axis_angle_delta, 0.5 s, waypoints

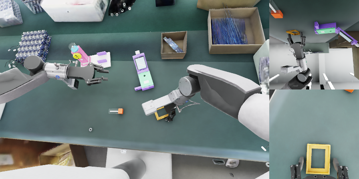R 303 -195 17, -14 36 -92, 93 38 0, 70. L 399 29 208, 0 -97 -26, 100 0 0, 25. Camera 152 -204 737, 33 19 -92, 6 -98 -18

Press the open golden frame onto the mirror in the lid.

right position: 0.0 -0.1 -0.1; rotation: 0.15 -0.30 -0.94 1.0; gripper: 4.3
left position: 0.0 0.0 -0.1; rotation: -0.25 0.95 -0.18 0.4; gripper: 2.6
